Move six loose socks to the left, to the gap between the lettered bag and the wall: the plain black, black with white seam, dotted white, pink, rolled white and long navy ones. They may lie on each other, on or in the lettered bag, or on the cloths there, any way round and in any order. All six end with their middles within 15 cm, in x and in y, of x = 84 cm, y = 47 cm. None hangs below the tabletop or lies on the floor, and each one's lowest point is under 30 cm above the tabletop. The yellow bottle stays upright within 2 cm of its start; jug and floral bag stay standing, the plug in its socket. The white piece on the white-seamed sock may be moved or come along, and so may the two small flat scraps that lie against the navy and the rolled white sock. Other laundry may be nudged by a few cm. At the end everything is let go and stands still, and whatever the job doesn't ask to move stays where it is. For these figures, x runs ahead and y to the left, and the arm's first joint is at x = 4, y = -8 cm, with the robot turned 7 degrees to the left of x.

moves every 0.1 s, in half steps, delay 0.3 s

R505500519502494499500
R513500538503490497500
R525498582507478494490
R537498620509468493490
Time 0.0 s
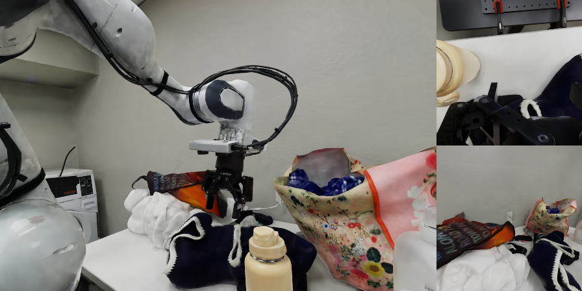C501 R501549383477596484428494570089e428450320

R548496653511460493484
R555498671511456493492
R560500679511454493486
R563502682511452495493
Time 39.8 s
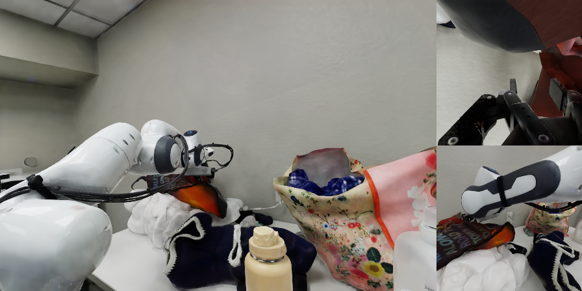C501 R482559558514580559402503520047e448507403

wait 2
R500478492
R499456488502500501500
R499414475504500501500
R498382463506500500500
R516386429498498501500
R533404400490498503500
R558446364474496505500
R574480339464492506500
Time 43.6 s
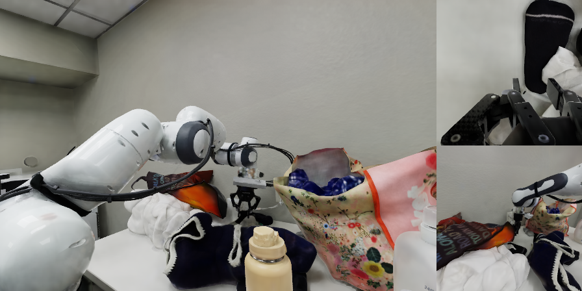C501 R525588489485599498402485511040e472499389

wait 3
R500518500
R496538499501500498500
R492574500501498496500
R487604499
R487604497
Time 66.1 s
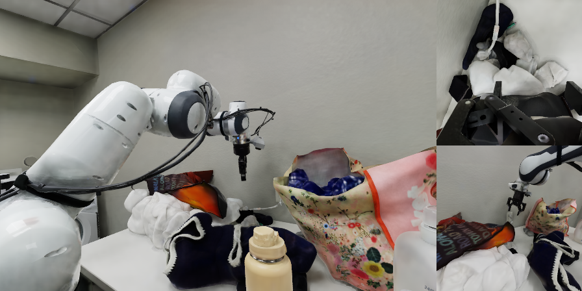C501 R531548499505597524489525404079e471482377

R504646546512432492500
R503626549513442494500
R506586546513458494500
R509554541513468494500
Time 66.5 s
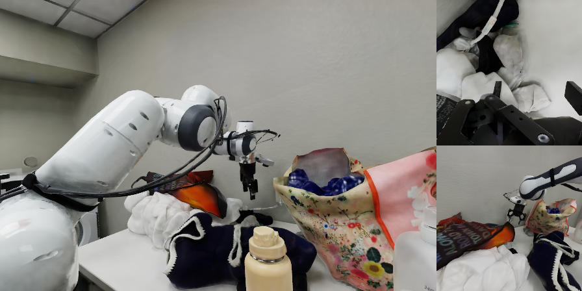C501 R534571499501597525529523407079e477489378

R510520535511480495500
R508500529509490495500
R506488523508494498500
R505486519508496498500
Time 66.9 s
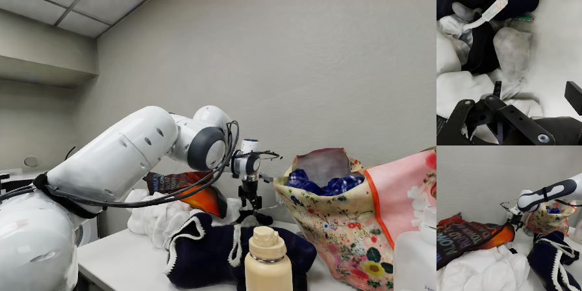C501 R534588502496596527549525417079e481498381

R502490516506498498500
R502492514
R503496512
R502498508
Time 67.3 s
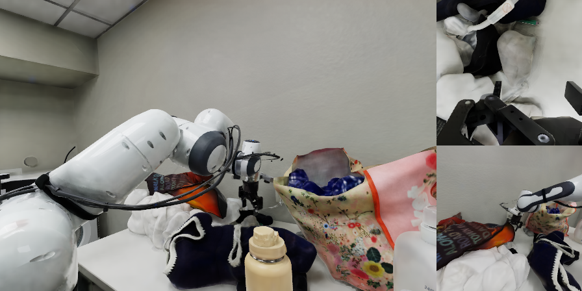C501 R535588504496596528552526419079e482500382

R502500506
hold
hold
hold
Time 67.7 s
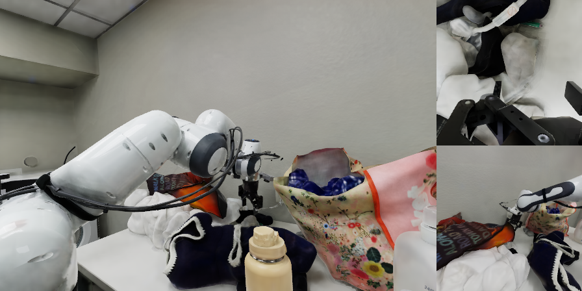C501 R535587505496596529553527419079e482501382

hold
hold
R500522506
R498544515
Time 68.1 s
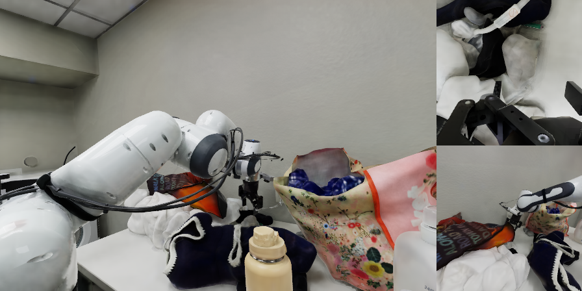C501 R535587505496595530553528420079e483502382

R499566525501500498500
R497582534
R499578534
R500568531
R512552520496502493500
R521538509493502489500e497546518
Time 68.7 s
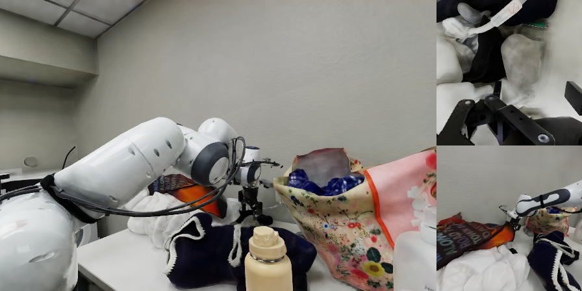C501 R534596508496595531553528420079e483507384

R531526492490504486500e497530511
R533524476486504485500
R529520471484506486500
R529516469484506486500
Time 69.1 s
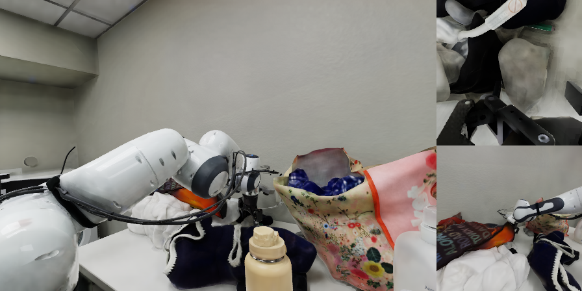C501 R535603510497595531554527420079e483514387

R521510478487504489500
R508504485490504492500
R502500491493504496500
R500498494493504496500
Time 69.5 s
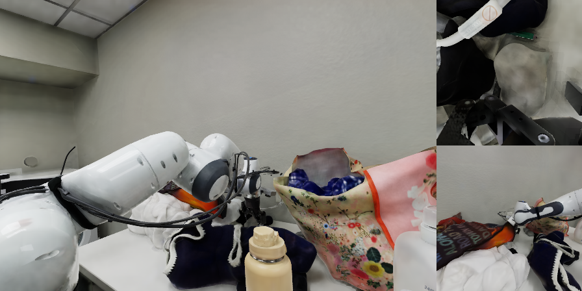C501 R539607507505596526554519418079e483516387

R500498494493502496500
R500498492493502496500
R500498494493502498500
R500496494
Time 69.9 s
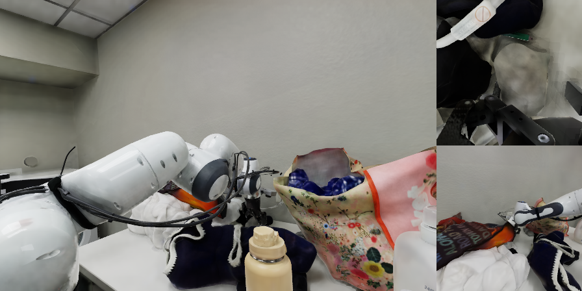C501 R541608506507597524554517418079e483516387

R501496496
R501498496
hold
hold
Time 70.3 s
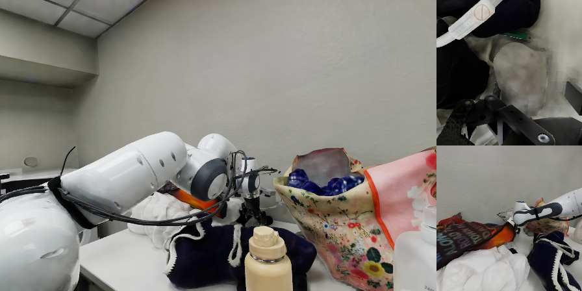C501 R541608506509597522554514417079e482516388

hold
R498498499501500502460
R498498499501500502460
R498498499501500502460
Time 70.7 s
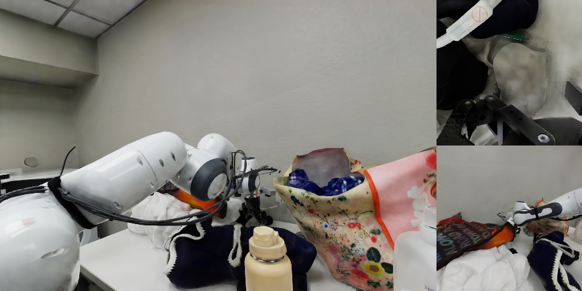C501 R541608506509597521554513417079e482516388

R498498499501500502460
R498500499501500502460
R496500499501500502460
R496504499501500502460
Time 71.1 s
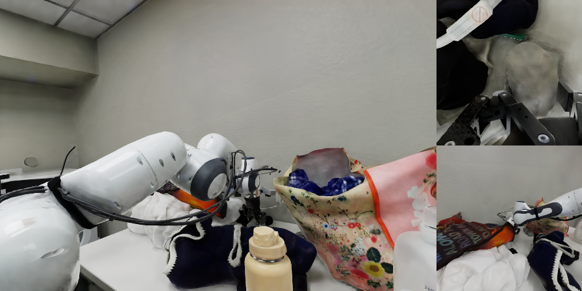C501 R541608505509597521554513417052e482516388

R498504499501500502460
R498504501500500500460
hold
hold
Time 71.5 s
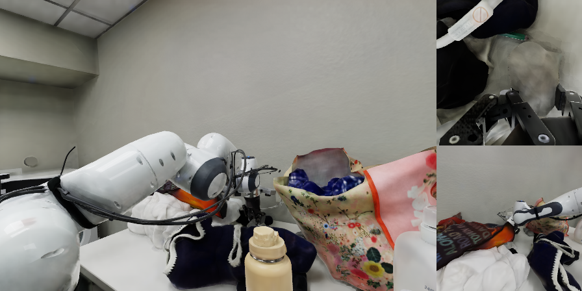C501 R541607505509597521554513417043e482516388

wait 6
R498480494
R499458488
R492410477
R487362468
R470326467
R453306463
R436304464499500502490
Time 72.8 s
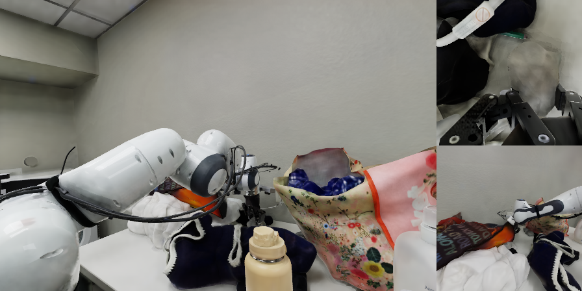C501 R541603505509597521554513417043e482512387

R428310466
R413326478
R402340492
R380368516
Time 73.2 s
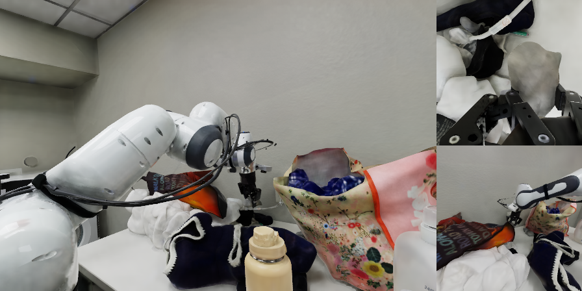C501 R536575503509597523553515417043e479495381

R365390537
R351426562
R345452578
R348472589
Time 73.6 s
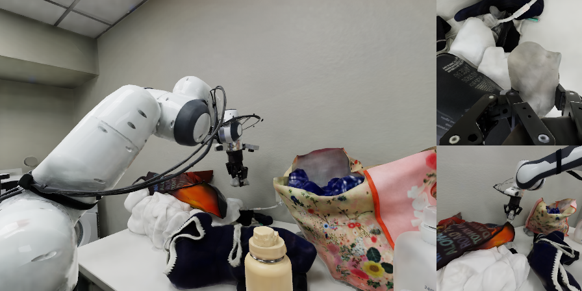C501 R521552504508597522553515417043e472483378

R359482597
R381494595
R397506595
R434528576
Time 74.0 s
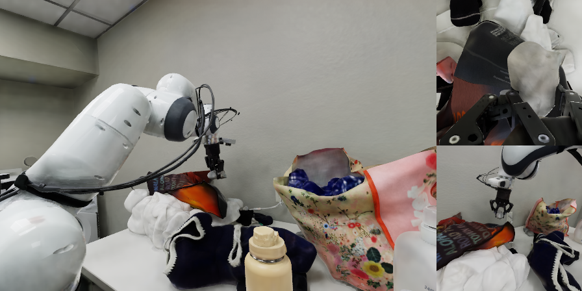C501 R494545513507597521554514417043e463481382

R463546562
R493554543
R511550532505502496490
R518538528507502496490
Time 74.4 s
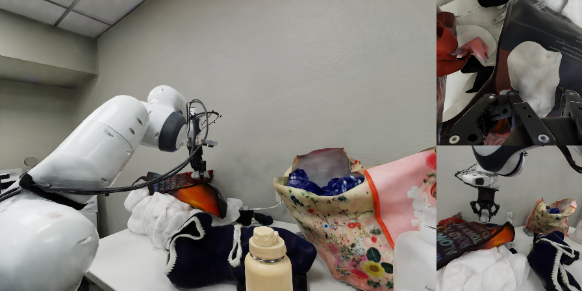C501 R475547524507598521554513417043e456487391

R517528524507502496490
R512514520505502496490
R512510520505500496490
R511510518505500496526
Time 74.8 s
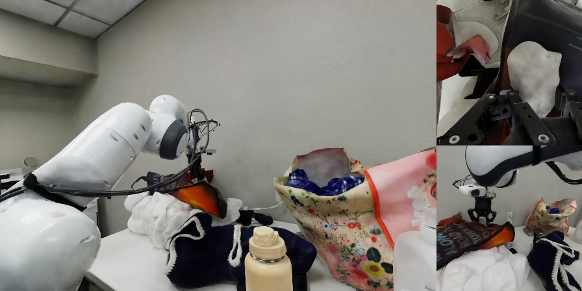C501 R474556526507598520554513417043e455491394

R511510518505500496526
R511510518505500496526
R513508517505500496519
R510502514505500496510
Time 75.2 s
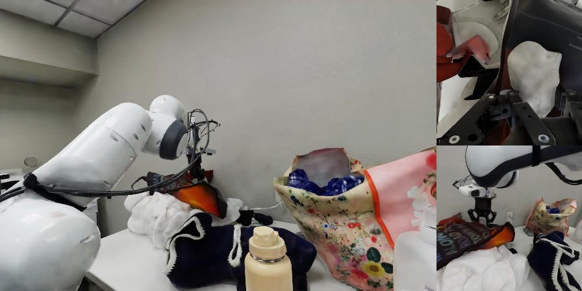C501 R474556526507598520554513417046e455491394

R507496511
R506494507
R503494503
R501496502
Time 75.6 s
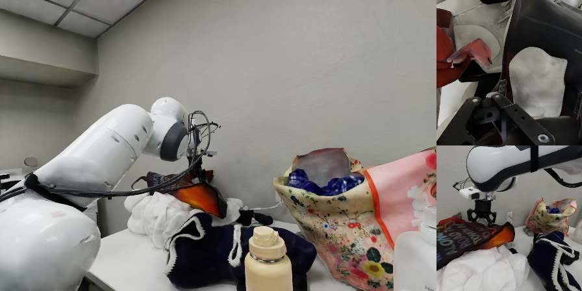C501 R475558528508597522554514417069e456492394

R501496502
hold
hold
hold
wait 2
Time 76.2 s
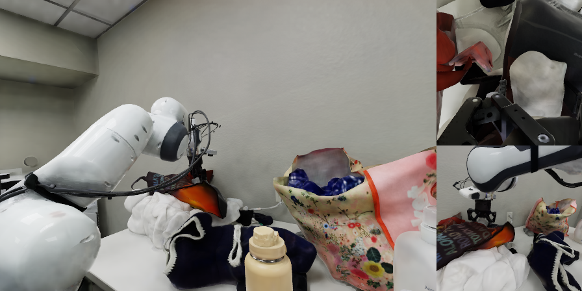C501 R475558529509597523554514417069e456492394

hold
R496482495
R495462489
R496432478
R499410465
R528412443494496500500
R558426426492492500500
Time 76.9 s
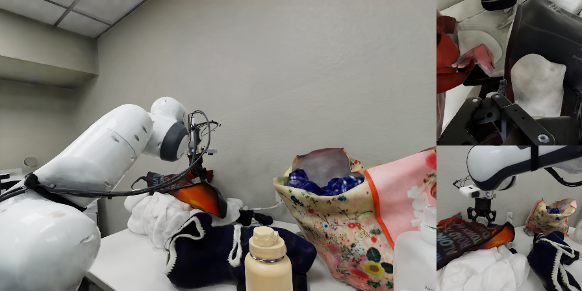C501 R476555529509597524554515417069e456492394

R599458408490486503491
R623486398490482503491
R634506391488480503489
R632512391488480501500
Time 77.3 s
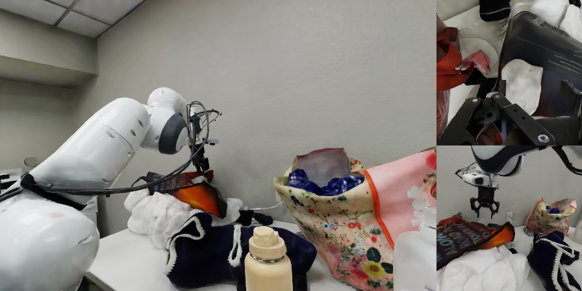C501 R482543525512596524554514417068e457487391

R627514397492480500492
R620516403493478498495
R618532418498478494490
R620546430504478491494
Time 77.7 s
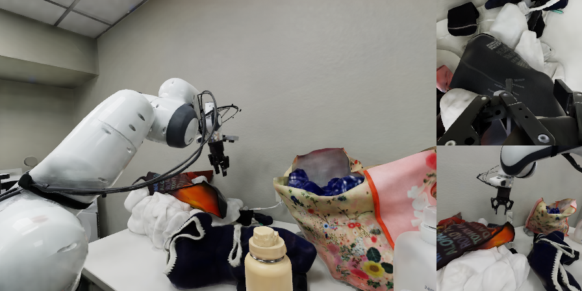C501 R507543512512597520559509420055e465484383

R611576453511480487495
R606600471514480482500
R590624496518482476500
R575642517524484473500
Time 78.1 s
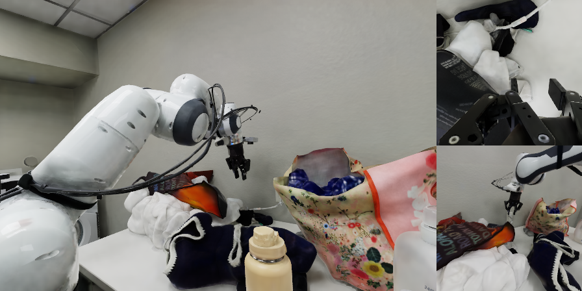C501 R529548502514597522565507424044e472483377

R558648532526486472500
R549646536526486474500e545572513
R541624534523490479500e540576516
R534604532522494483500
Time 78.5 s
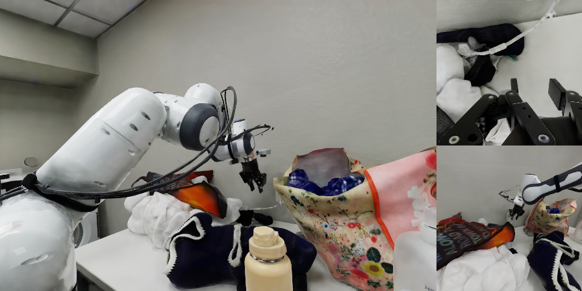C501 R546565502525591533570506429044e479487375

R528570526520496488500
R525544522516498489500
R515518519509500493500
R508502514505500496500
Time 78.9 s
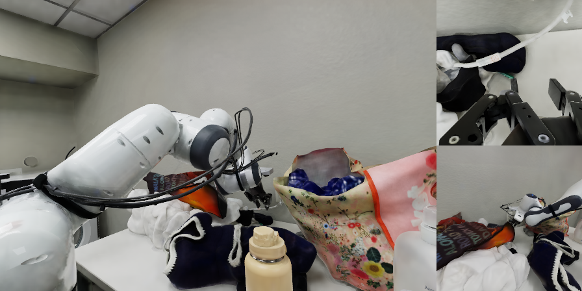C501 R553586507533583545575506434044e484498378

R503492510
R502492506
R501496502
hold
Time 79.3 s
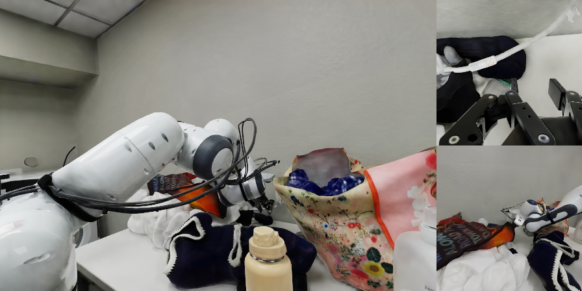C501 R555591509535580549576506435044e486503380

hold
hold
hold
R508514512
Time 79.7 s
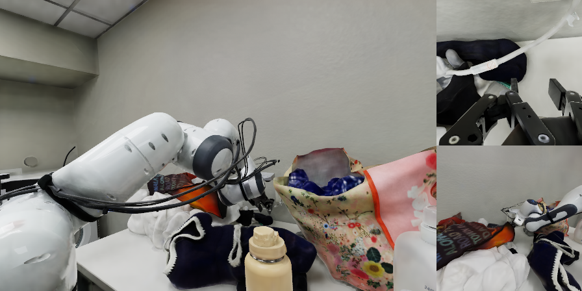C501 R555590510535579550576507435044e486504380

R518530526
R533550543
R543568557
R542570553
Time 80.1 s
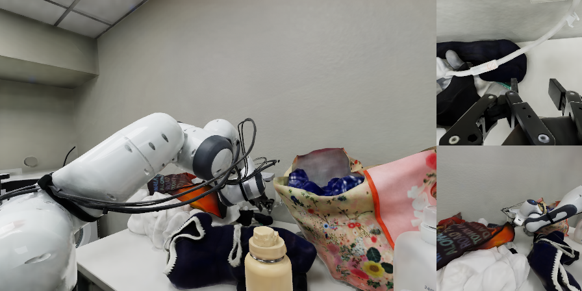C501 R555590510536579550576507435044e486504380

R537566546
R527552530
R522540519
R517522510499500502460
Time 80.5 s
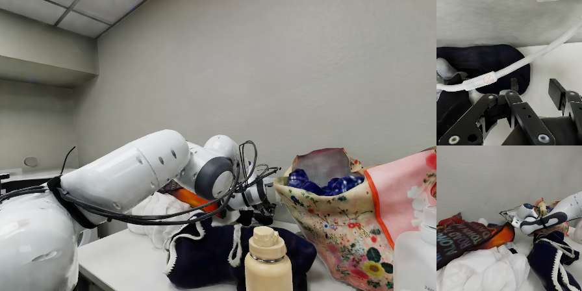C501 R559598516537579550576506435044e486517385

R512510505499500502460
R508508500497500505460e504526499
R507510496497498505468e505522496
R509512493497498505478
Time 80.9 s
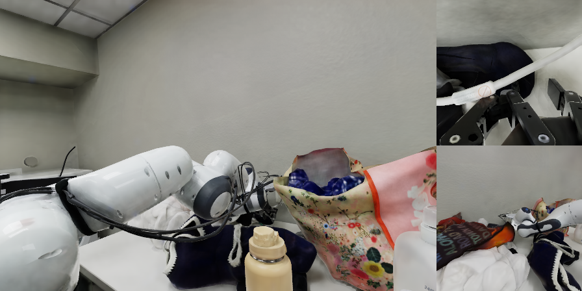C501 R562603519538578550576506435037e484527388

R508512492497500505488
R508510492497498503491
R504510493497498503491
R502508493496500501491
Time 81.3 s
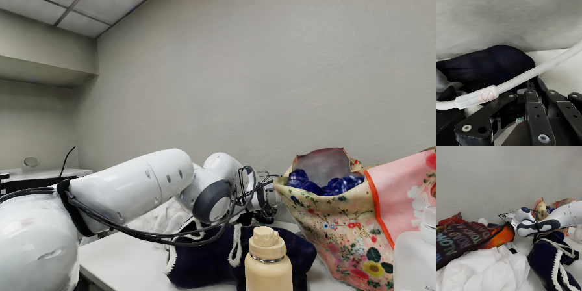C501 R562603520537578551575506435009e484529388

R500508494
R499506496
R497504497
R498504499
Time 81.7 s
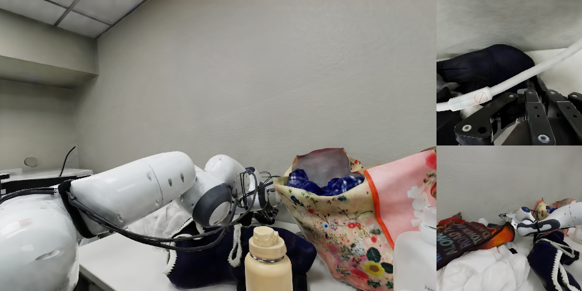C501 R563604520536579550576507435009e484531388

R498504499
R498502499
R498502499
R498502499
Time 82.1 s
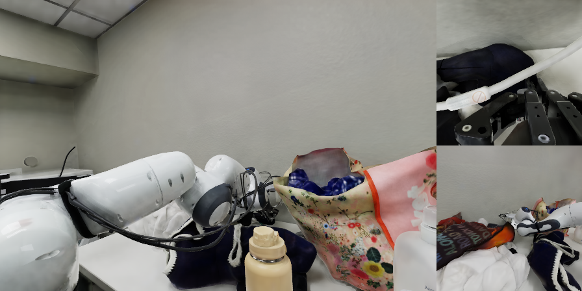C501 R563604519536579550576506435009e484531388

R498502499
R498502499
R498502499
R498502499
R498502499
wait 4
R497486490
R497470480
R506454463
R517436448498500499491
R542422428496502493491
R560412415494504487491
R552388426496504487491
R537370440497504488491
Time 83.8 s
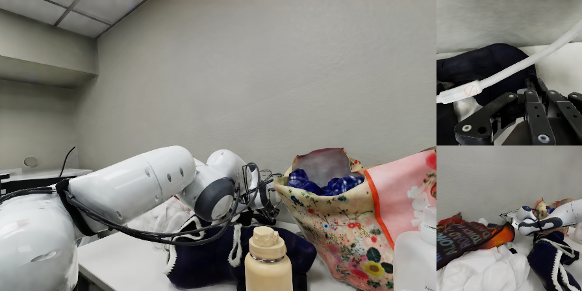C501 R564602515536580547575505434009e486525386

R513340463499502490491
R498322478501502489491e490380455
R488310487501500489491e484384457
R483306490502500491491
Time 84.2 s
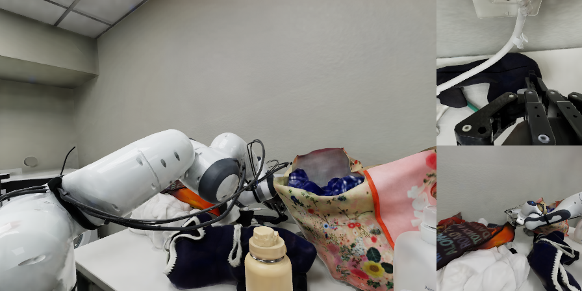C501 R574591505542580543573498432009e489514380

R473308487
R465310485501498498491
R435314474498496507491
R410314467494492516491
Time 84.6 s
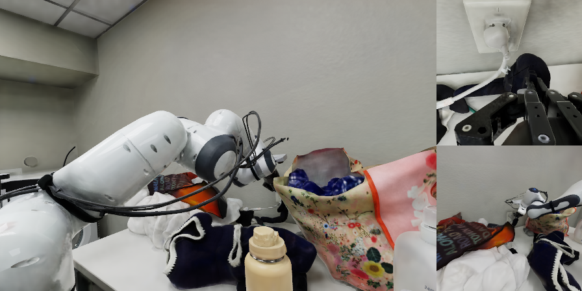C501 R575567504547578542572494431009e487501376

R387314460492490523491
R378314457492488525491
R363324471496486524491e457416448
R356336488500484521491e460432459
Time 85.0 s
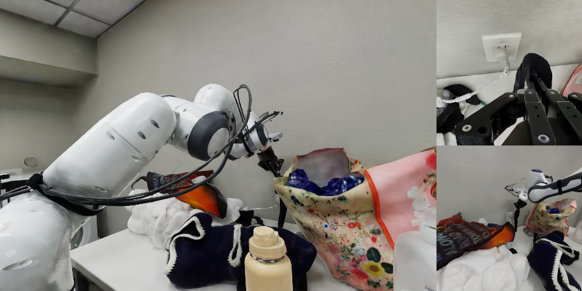C501 R568542501544581539571495430009e483489371

R345362526509480516491
R342384558516478512491
R341416594522478504491
R343440616527478501491
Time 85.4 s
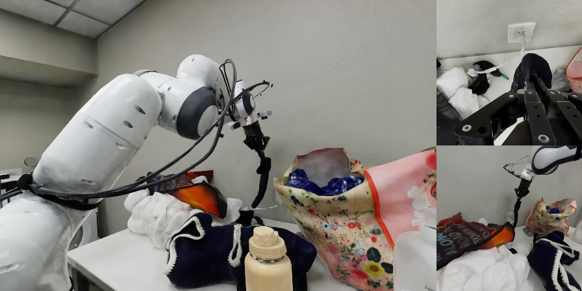C501 R549518497532587537573502432009e477478366

R345458636532480497491
R350464647538480494491
R356466654542480493491
R361468657542480493491
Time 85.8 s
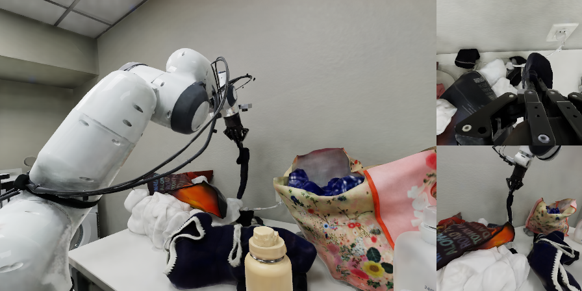C501 R526508509524586546580510440009e472475368

R365468657542482493491
R367464659542482493491
R382468651540484493491
R396476643538484494491
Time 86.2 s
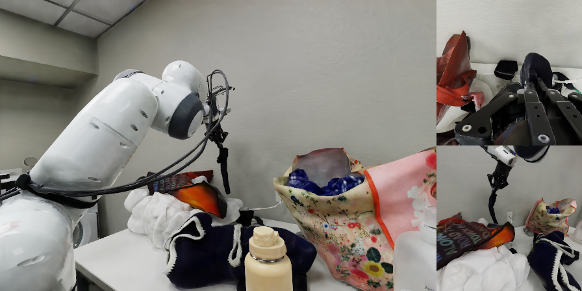C501 R502508530521577560586515451009e468478375

R426504622531484493491
R449530607525486491491
R482568586516488491491
R503596572509486489491
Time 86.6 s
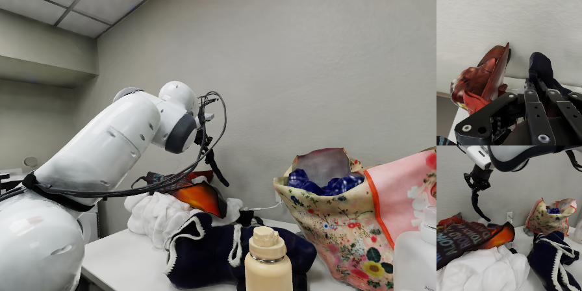C501 R482511549518568571590518460009e463486387

R518600557508488490491
R523592547508488490491
R523580537508492492491
R521570530509494493491
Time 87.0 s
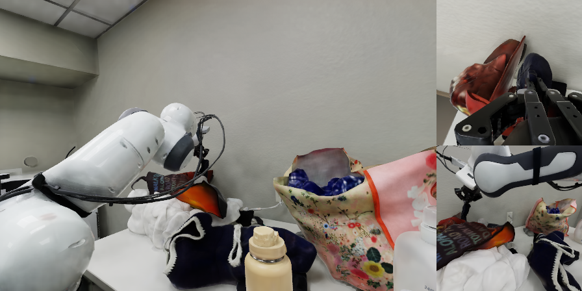C501 R478529559517567572593515465009e460498395

R518560526509496495491
R517554524509496495491
R513534525511496495491
R509516525511496495491
